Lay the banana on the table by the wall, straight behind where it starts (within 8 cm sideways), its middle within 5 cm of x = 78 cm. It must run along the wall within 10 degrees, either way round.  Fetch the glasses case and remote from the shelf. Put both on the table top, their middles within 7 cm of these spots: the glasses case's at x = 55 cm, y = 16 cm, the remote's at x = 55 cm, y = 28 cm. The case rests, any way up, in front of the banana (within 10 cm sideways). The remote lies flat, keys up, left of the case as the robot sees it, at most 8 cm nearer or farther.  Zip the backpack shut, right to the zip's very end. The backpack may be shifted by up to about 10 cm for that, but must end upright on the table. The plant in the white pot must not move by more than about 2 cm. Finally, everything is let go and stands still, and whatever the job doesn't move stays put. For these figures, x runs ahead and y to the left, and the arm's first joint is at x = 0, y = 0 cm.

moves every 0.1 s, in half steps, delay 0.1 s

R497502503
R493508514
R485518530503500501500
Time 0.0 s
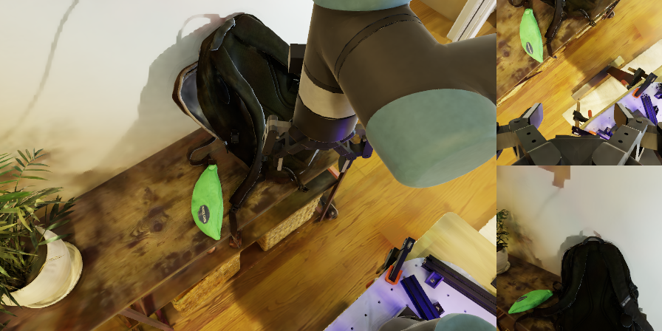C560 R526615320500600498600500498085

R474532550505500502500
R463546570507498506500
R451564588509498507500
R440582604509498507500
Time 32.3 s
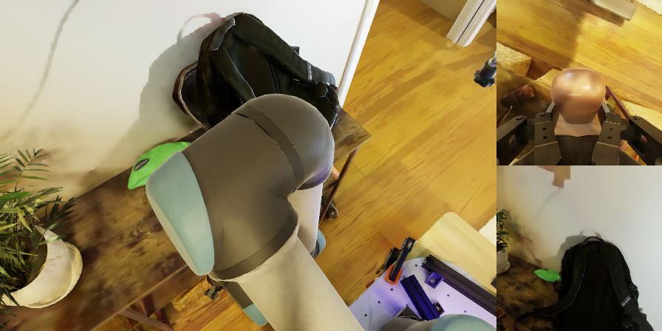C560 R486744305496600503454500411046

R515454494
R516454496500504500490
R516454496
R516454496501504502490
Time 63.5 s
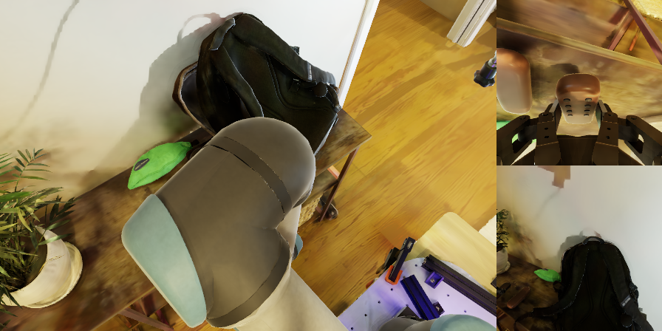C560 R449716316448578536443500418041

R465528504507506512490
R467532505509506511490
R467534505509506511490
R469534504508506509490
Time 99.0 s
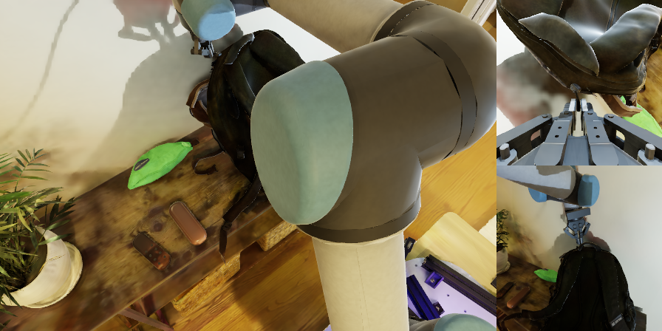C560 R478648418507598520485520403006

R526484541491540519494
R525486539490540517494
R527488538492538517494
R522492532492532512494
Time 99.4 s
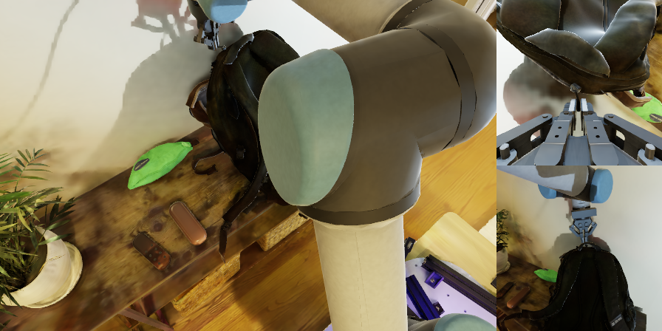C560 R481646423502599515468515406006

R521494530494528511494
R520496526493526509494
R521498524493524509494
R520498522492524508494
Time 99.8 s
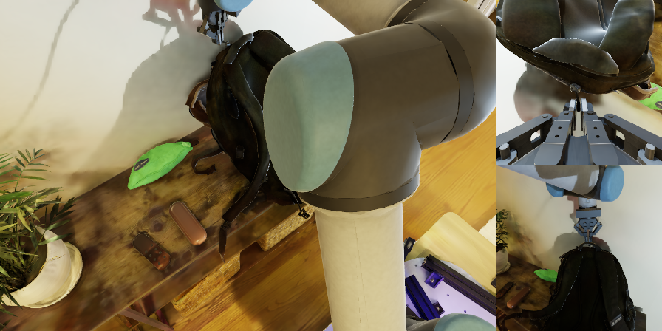C560 R483645426498599512456510411006

R519500520494522507494
R519500518494520507494
R515502515495514504494
R514502513495514504494
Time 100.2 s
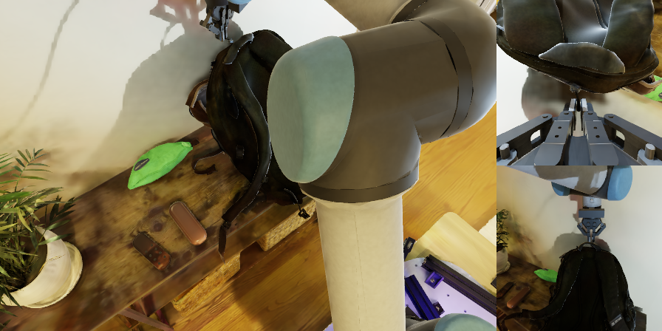C560 R485644429496599511448507415006

R512504512494512502494
R512504512494512502494
R511504511494512502494
R513504510496510502494
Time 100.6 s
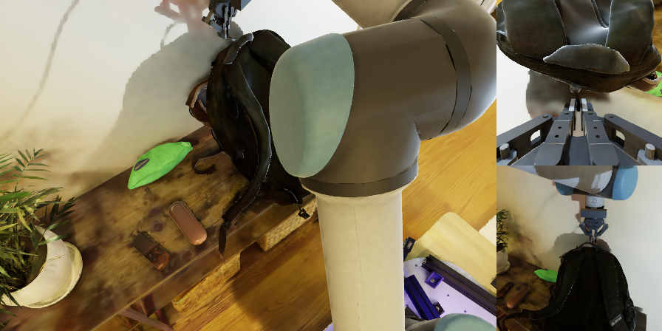C560 R486644430495599509444505417006

R512506508496510502494
R510506509496508502494
R509506507496508502494
R509506507496508502494
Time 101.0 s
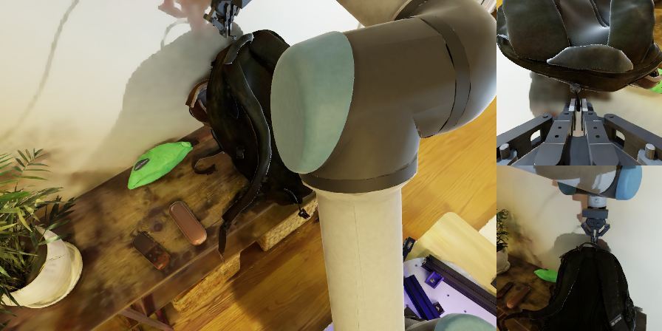C560 R487644431494599509441503419006

R509506507496508502494
R509506505496506502494
R509506505496506502494
R509506505496506502494
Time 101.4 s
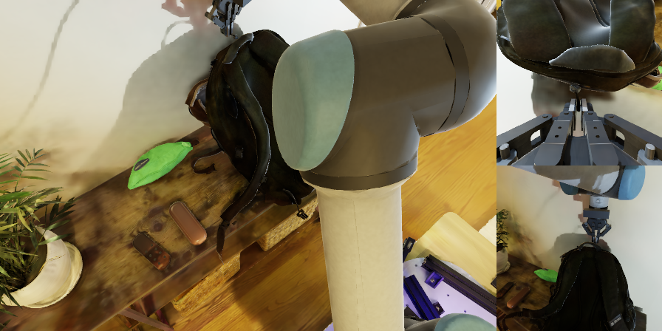C560 R488644432493599508439502421006

R509506505496506502494
R509508505496508502494
R509508505496508502494
R509508505496508500494
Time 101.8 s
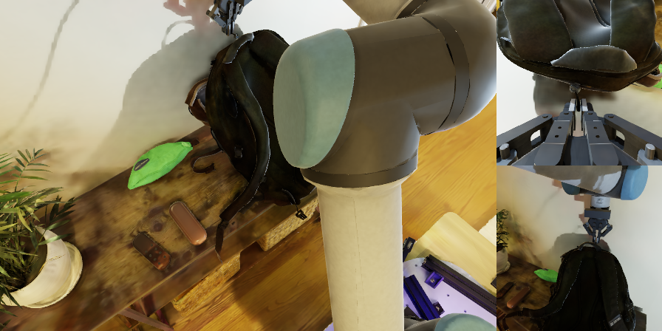C560 R489644433492599508437501422006

R508508503496506500494
R507508501
R504508500
R504508500
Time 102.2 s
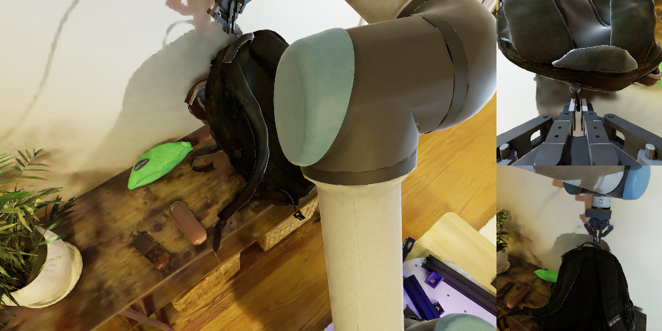C560 R489644434492599507436500424006

R504508498
R504508498
R504508498
R504508498
R504508498
R504508498
R504508498
R504508498
R504508498
R504508498
R511508506496510502494
R521508513494518502494
R530508520492526506494
R534508523492528506494
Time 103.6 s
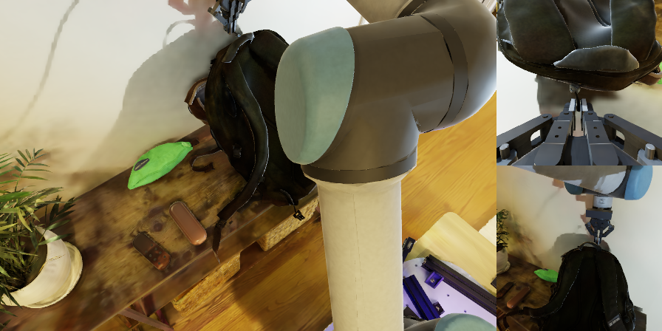C560 R490644434492599507433499426006

R537510526489530505494
R539512525489532505494
R541512526489534505494
R541512526489534505494
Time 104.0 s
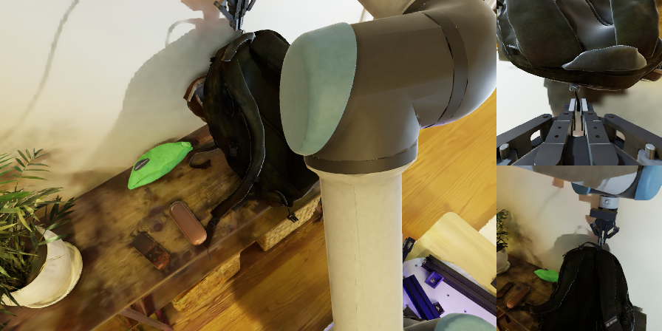C560 R494644438489599505425495434006

R542514523489532505494
R542516523488532503494
R544518522488532503494
R544518522488532503494
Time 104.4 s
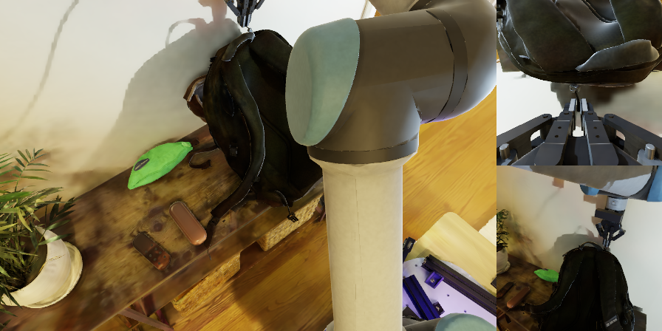C560 R499644441488599503417491445006

R538518517490526502494
R538518517490524502494
R537520515490522502494
R539522516487522501494
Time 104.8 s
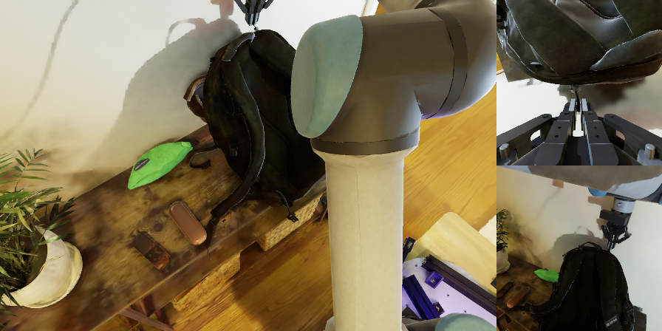C560 R503645444487599501411489455006

R541524515487524501494
R542524517487524501494
R536522513490520502494
R535524511489520500494
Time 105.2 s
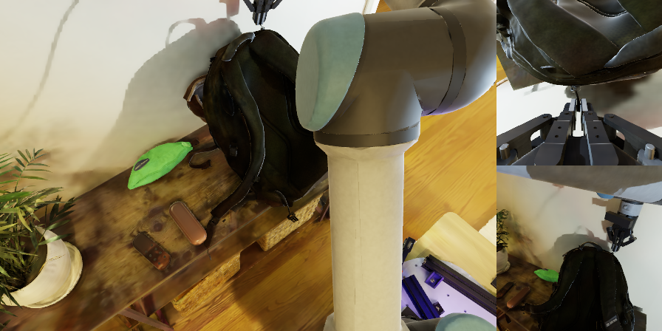C560 R508647446486599499408486464006

R535524511491518499494
R537526510491520499494
R540528511490520498494
R540530511490520498494
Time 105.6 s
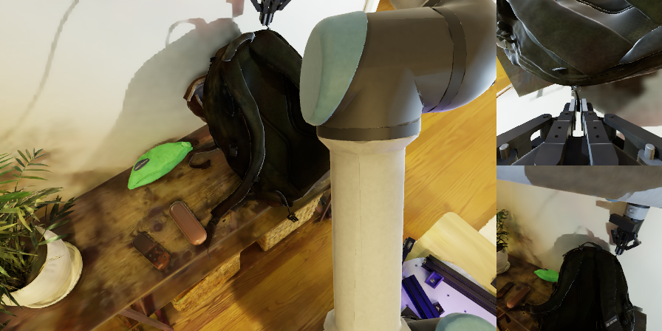C560 R513649448485599497405485472006

R540530511490520498494
R537528510490518498494
R536528508490518498494
R536530508490516498494
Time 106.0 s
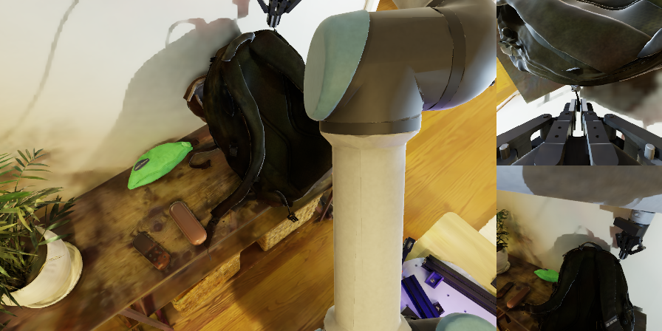C560 R517652450486599495403485480006

R537532506492518497494
R537534506492518497494
R537534506492518497494
R537536506492518497494
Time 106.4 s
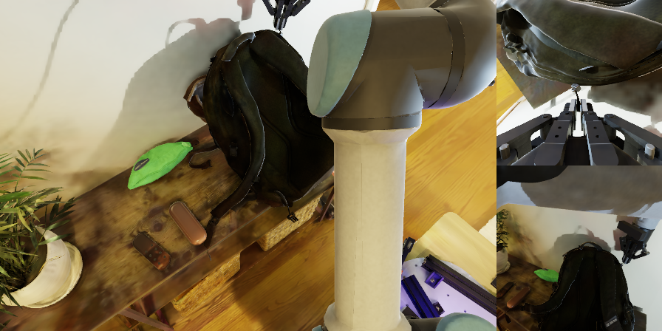C560 R522655451486599493402486487006

R539536505492518497494
R530530505492514497494
R529532503494514496494
R529532501494512496494
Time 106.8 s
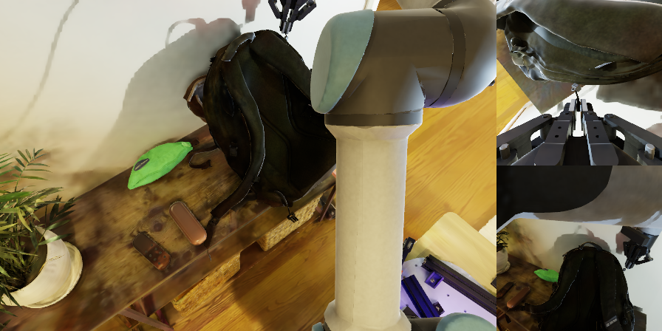C560 R526659452487599491401486494006

R529536501494514496494
R530538500494514496494
R533540501494514496494
R533542501495514498494
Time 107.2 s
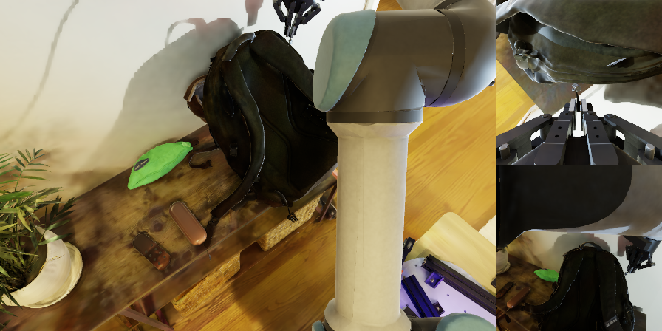C560 R530662452488599490401488500006

R532542499495514498494
R532542499497514497494
R523534499497510497494
R521532498497510497494
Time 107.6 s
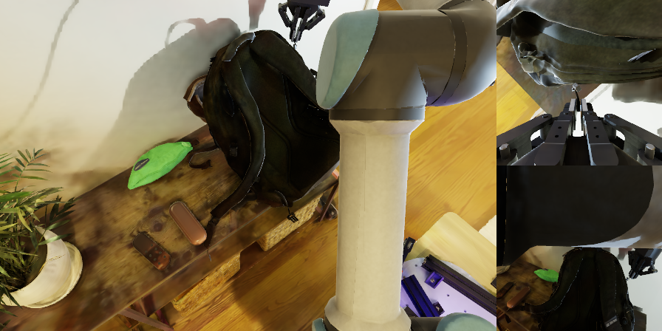C560 R533666452488599489401489506006

R519532498497508497494
R518532497497508499494
R516532497497506499494
R516530496
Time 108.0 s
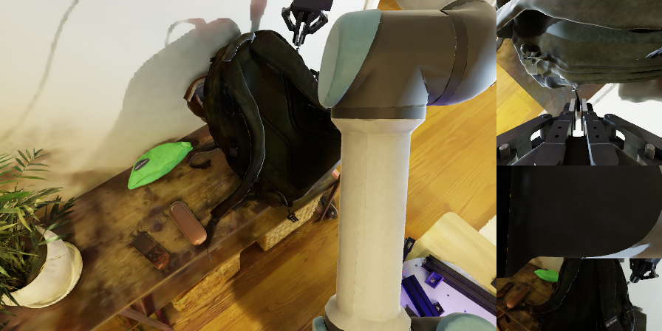C560 R536670452489599488401490509006

R514530496499504498494
R512528497
R512526497499504498494
R509524496
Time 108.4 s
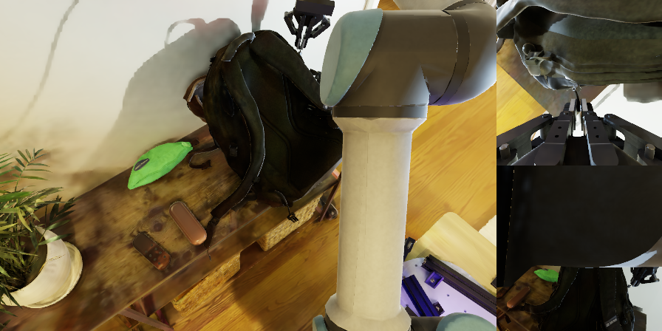C560 R538673452489599488401490511006

R509522496497504499494
R507520497
R507518497
R506516498500504500494
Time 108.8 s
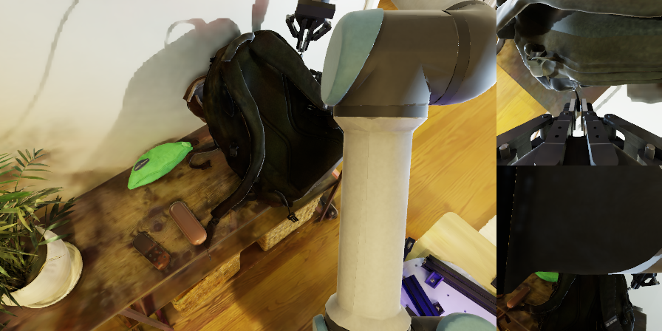C560 R539675452489599488401491512006

R506516498
R506514498
R504512498
R503510497500502500494
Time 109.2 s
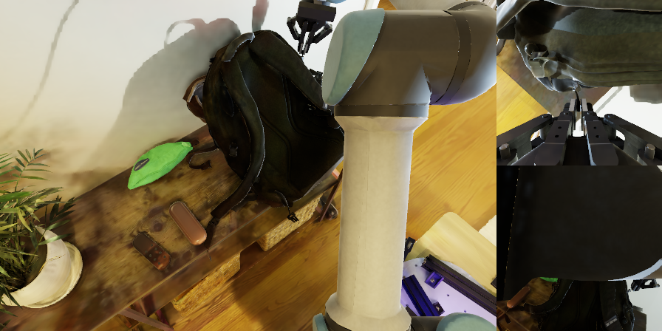C560 R540676452489599488401491513006

R503508497
R501508497
R503508497497502499494
R504508498
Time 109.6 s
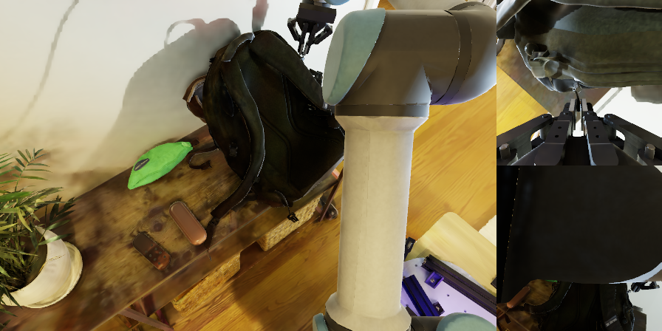C560 R540677452489599488401491514006

R506510498
R506512498
R507512497497504499494
R507514497
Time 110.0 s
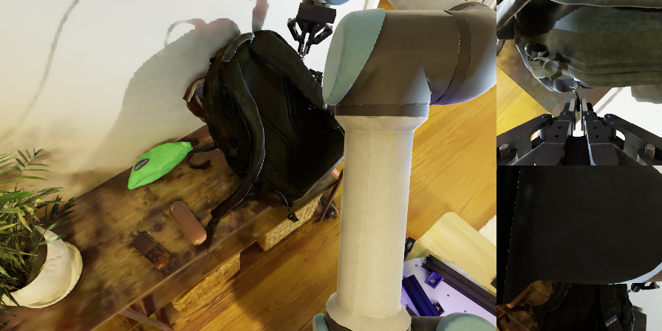C560 R540677452489599488401491514006

R507512497
R507512497
R507512497
R507512497
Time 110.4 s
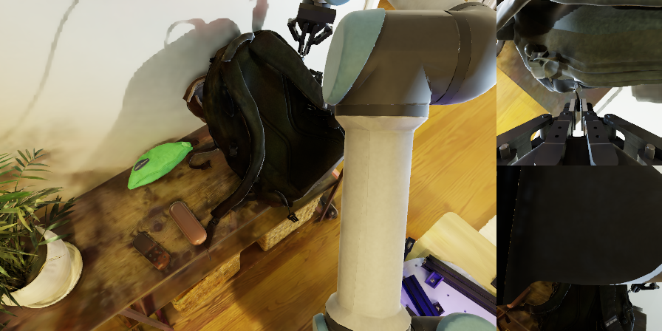C560 R540677452489599488402491515006

R507512497
R506512498
R506512498
R506512498
R506512498
R507512497
R506512498
R506512498
R506512498
R507512497499500498520
R507510497499500498520
R506510498499500498520
R506510498499500498520
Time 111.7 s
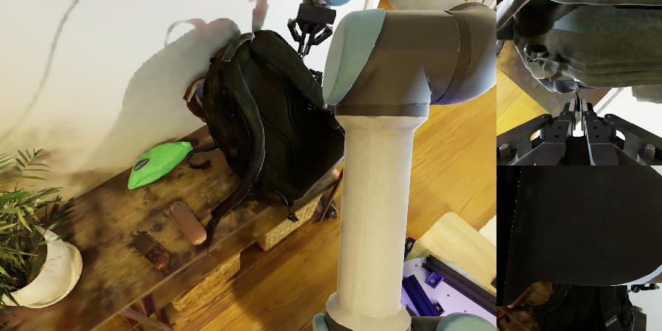C560 R541678452489599488402491515009

R506508498500500500513
R504506500
R504504500
hold
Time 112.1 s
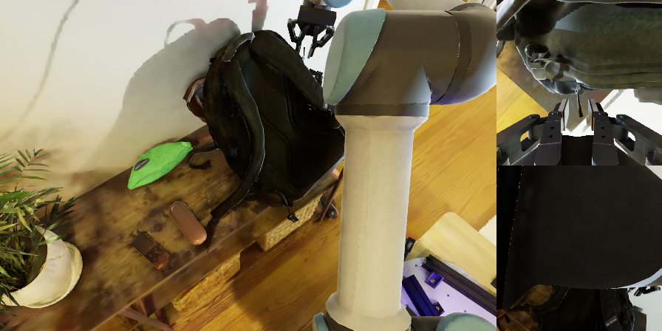C560 R541679451489599488402491515026

hold
hold
hold
hold
R496488506500500500540
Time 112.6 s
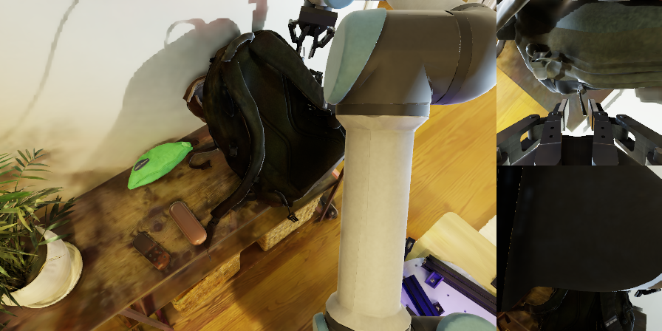C560 R542679451489599488402491515026

R494476511500500500540
R494466516500500500540
R493460518500500500540
R492456521497500499540
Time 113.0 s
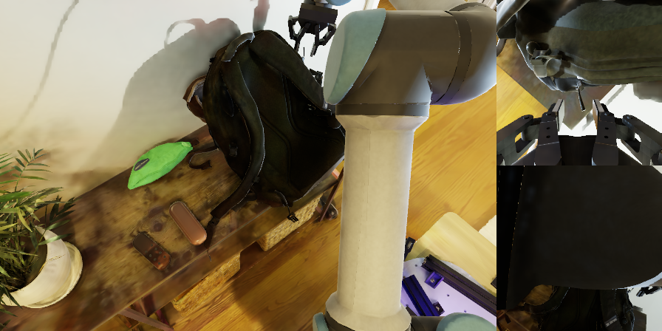C560 R541677452489599488402491515043

R492456521497500499534
R490454522497500499521
R490454522500500500519
R492462517500500500512
